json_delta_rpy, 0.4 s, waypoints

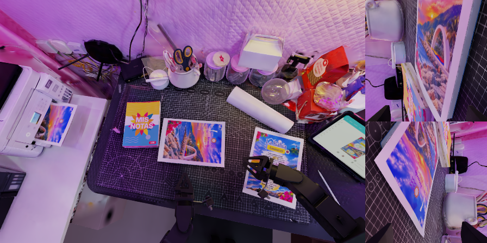R 335 15 83, 26 92 -28, 24 22 95, 52. L 238 242 77, 93 14 -33, -33 -8 -94, 60. Camera 232 195 828, 30 12 -94, 15 -99 -8

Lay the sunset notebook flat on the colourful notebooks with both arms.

{"right": {"position": {"x": -8.0, "y": 45.4, "z": -28.1}, "rotation": {"roll": -10.8, "pitch": -6.0, "yaw": 13.5}}, "left": {"position": {"x": -3.3, "y": 1.7, "z": -2.2}, "rotation": {"roll": 0.9, "pitch": 0.5, "yaw": -0.6}}}
